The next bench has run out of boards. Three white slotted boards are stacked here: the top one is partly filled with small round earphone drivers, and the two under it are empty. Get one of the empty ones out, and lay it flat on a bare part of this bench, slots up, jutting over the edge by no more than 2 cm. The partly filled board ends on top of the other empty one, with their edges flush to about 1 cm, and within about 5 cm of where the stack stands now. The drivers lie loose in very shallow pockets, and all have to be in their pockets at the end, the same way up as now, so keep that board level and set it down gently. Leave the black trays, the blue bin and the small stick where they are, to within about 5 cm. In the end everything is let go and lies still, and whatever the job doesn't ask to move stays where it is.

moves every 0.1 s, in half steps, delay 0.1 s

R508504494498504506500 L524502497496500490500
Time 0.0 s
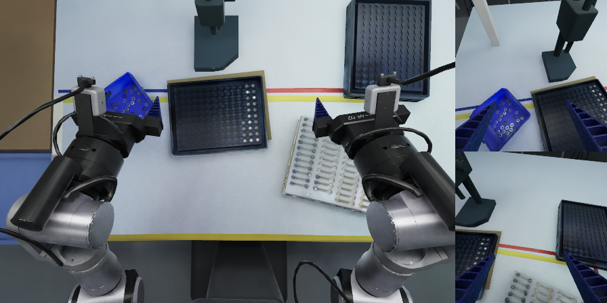C588 R557637283490559580599498514104e566631178 L446636285512557582599499486103e435633177

R515508487499510514500 L548504494493500482500
R523512483497514518500e531496474 L568504495491500476500e499498514
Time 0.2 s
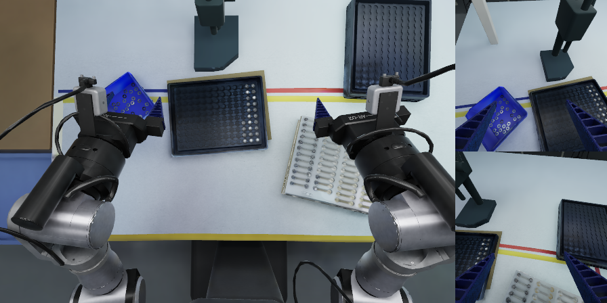C588 R558637282489559580599501512104e566631178 L449636284514558580599494487103e436633178

R525514481495514520500e545494472 L574506492489500475500e489496517
R525512481495512514500 L562506493489502481500
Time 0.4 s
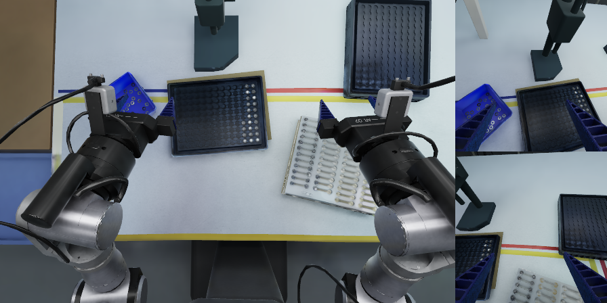C588 R560638281489560579599509507104e568631175 L456636283519559579598484488103e437633179

R525512481495512516500 L564508493487500479500
R525512481493514520500e533492474 L570508493487500477500e501498520
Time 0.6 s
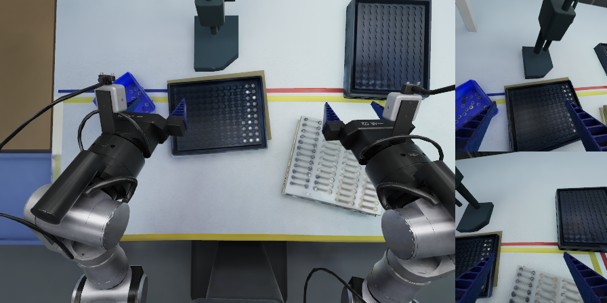C588 R562639279489560579599515503104e571631173 L463637282524561576596476489103e437632181

R527514481493514518500e545488474 L564506491487500479500e485496519
R527516481493512516500 L560510491485502483500
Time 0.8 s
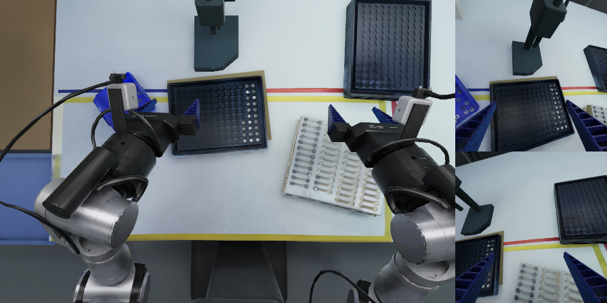C588 R564640277488561578597523497104e573630171 L470638282529562573594467491103e438632183

R529518479491514520500 L570510491483502479500
R527516481491514518500e527490481 L564508491485500481500e501496520
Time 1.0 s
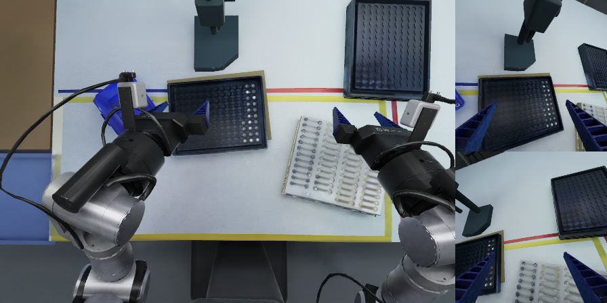C588 R567642275487562577595529493104e576629169 L476639281534564569591460493103e438632185

R527518479489516519500e533488480 L564510489485500483500e491494522
R529518477487516519500 L566514489481500483500
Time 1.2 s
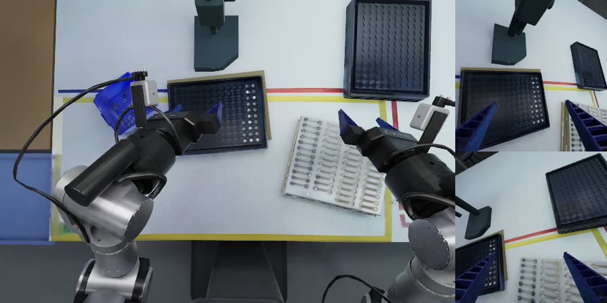C588 R569643273486564576592536486104e578628167 L483640280538565566588453496103e440632187

R527516479489512517500 L560510491483500483500
R529516479489514519500 L558510489483500485500e501494524
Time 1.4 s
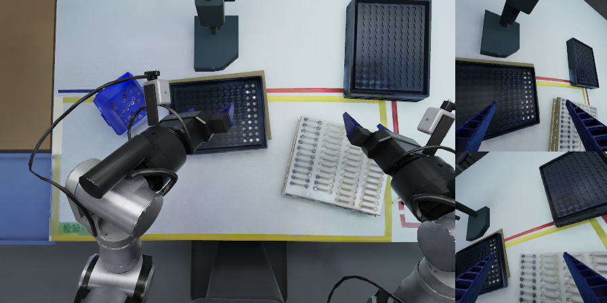C588 R571644271486566574589541481104e580628166 L488641279541566562585448499103e441631189

R533520474485518523500e521490489 L565514487477498483500e495492530
R525516481487514515500e526488491 L550512492483500489500
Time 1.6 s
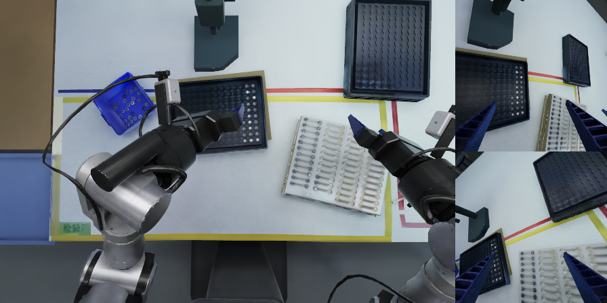C588 R574645269484567572585546476104e580628166 L494642277545567558582442503103e441631191

R529516481487514515500 L552512489481500489500
R529520475483516523500 L561518485475498485500e509490528
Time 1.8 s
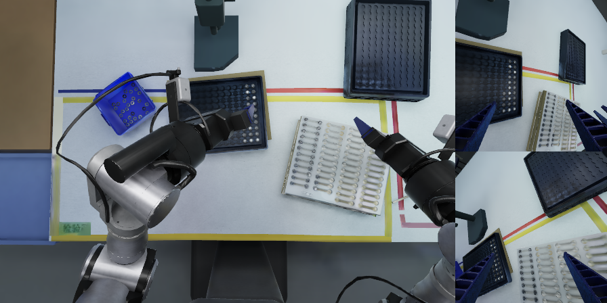C588 R577647266483570569579551467104e583626164 L501643276549569553578438508103e443630194

R525514483487512515500 L546510490484498491500e487490527
R525512483487514513500 L538514490484498495500
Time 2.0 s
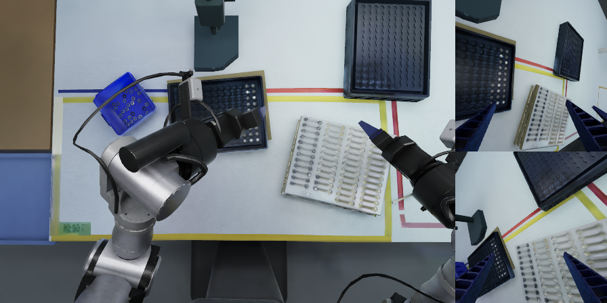C588 R579649264482572566574555461104e584626164 L506644275552570548575435514103e444629196

R527516477481518521500e528486499 L555518485475496489500
R537520472477520523500e536482498 L563522481471494489500e519488529
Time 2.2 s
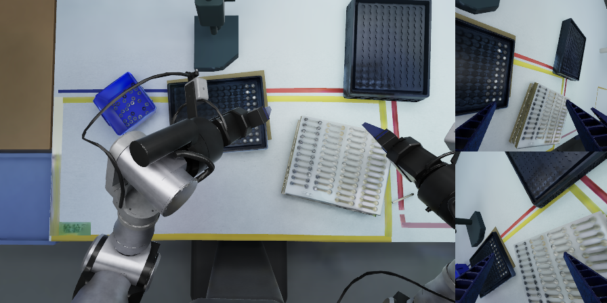C588 R581651262480575563568557453104e585625165 L511646274553573543573434520103e445628199

R538522468475520521500 L557522481470494491500e508484536
R535522470475522519500 L549522484472494495500
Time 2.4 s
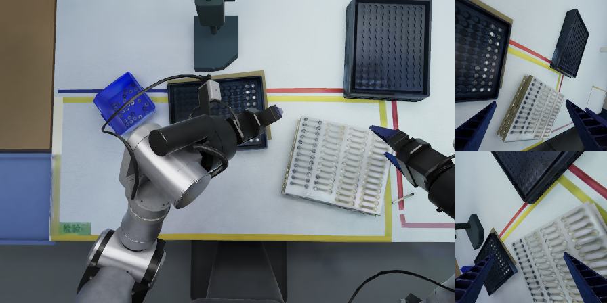C588 R585653259478579557559558443104e589623165 L518648272556575537569434530103e447627201

R533518474477522519500 L549522482472492495500
R531518474477522519500e544472494 L545524480470490497500e517484527
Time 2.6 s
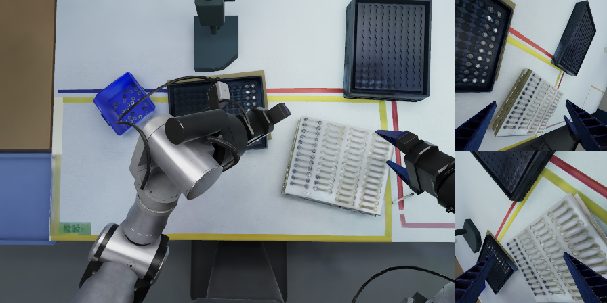C588 R588655256477582552550556434104e591622166 L523651270556577530567436539103e450626204

R531518474475524519500e552464489 L539524482470488499500e508482532
R530524468473522517500 L533524484474488501500
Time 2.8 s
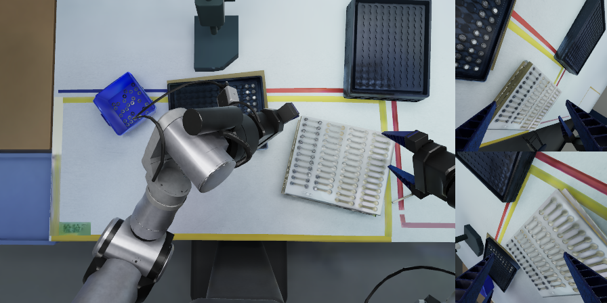C588 R590656254475584549542555428104e594620166 L527652268556579525564439547103e451625206

R529524471473522517500 L535524480472486499500
R529520475473524515500 L529526481470484501500e507482526
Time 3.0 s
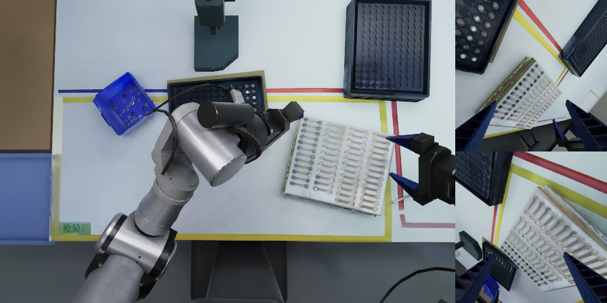C588 R594659250473587540529548417104e598617166 L531655266555582518561446558103e454623209

R529516475475524515500e540464498 L525526483472484503500e503480528
R527516475475524513500e546458492 L519526483474482507500
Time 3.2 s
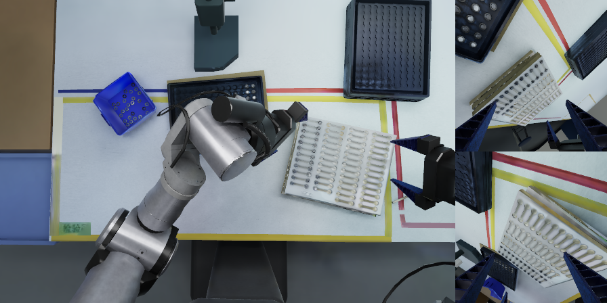C588 R597661248471589535519541411104e601615167 L534658264554583512557453568103e455621211

R530524468473524511500 L517526481474482507500
R523522473473524513500 L515526479474480507500
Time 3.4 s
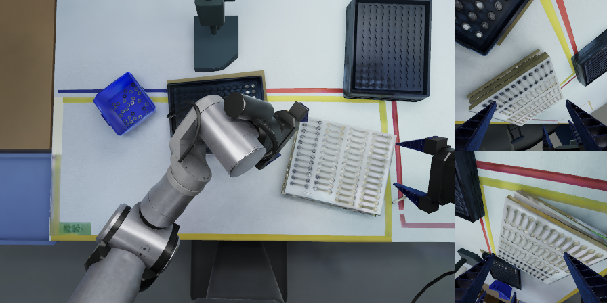C588 R600663245469591529509533406104e605611167 L536660262551586508553462576103e456619213

R523518475475526511500e526470507 L511526481474478507500
R513508487486514507500e528468495 L507514488486488505500
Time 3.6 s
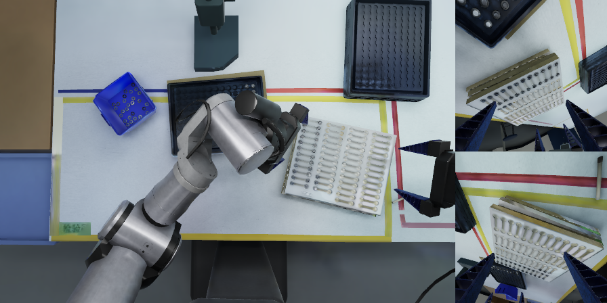C588 R602664242468592524501526403104e606610168 L537663261549587505548468582103e457618214

R517512481486512503500 L504514490488490505500
R515512481482518505500 L505516488486484505500e491488518
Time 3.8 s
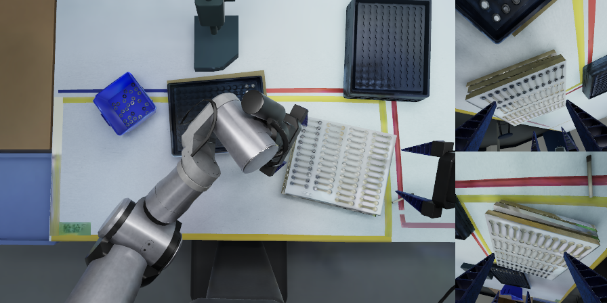C588 R603665241467592520493519402104e609607167 L538665259547588501543476587103e457617215

R515512483482516505500 L503516488486484507500e491486518
R508506494490508504500e520474499 L498512496492494506500
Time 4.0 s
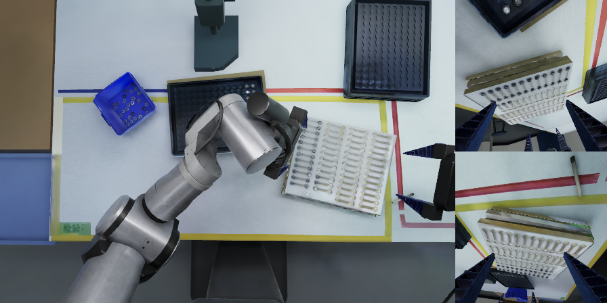C588 R605667239466593516486512402104e610605168 L539666257546589499538481591103e457616217

R508504494494508502500e522470495 L500508494494494502500
R511508485490510500500 L500508492492490502500
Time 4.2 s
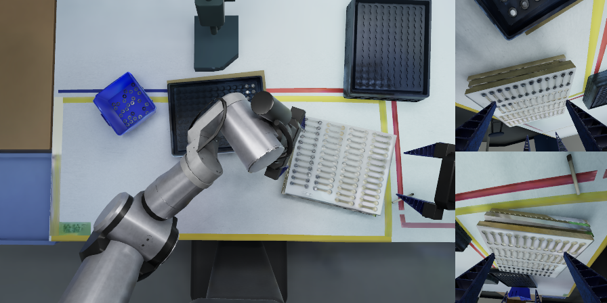C588 R606667239465592515484510402104e612603168 L538667257544590498536484592103e457615218

R507510486490510502500 L502510492492490504500e487486519
R509506490490510502500 L502510494492490504500e483480525
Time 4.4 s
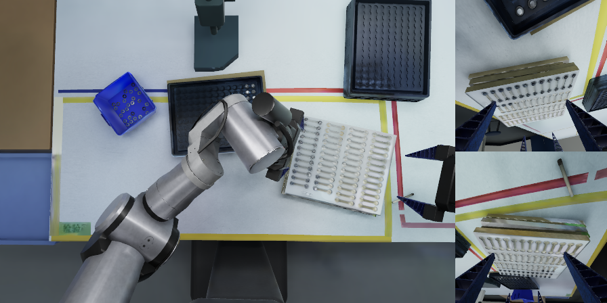C588 R606668238465593514481507402104e613602168 L538668256543590497533487593103e457616217

R508504492490510502500e512480503 L494512498494492506500
R506504496492508502500e514478501 L498508494494492504500
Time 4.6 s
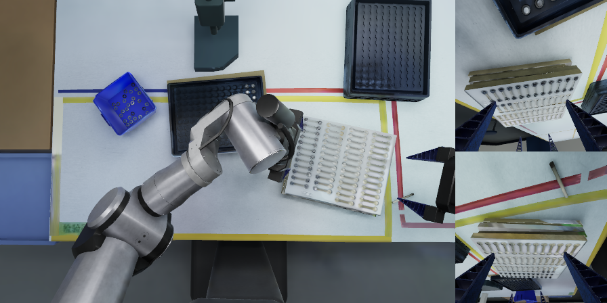C588 R607668236464593511476503403104e613601168 L539669256542591496529491595103e455613220

R506506494496504500500 L500504496
R502504496 Le492492508
